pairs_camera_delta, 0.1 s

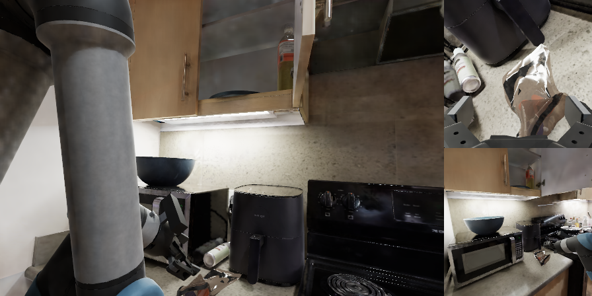R -81 268 542, 49 62 61, 41 45 -79, 85. Camera 376, 4 -100 9

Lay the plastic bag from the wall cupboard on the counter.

done
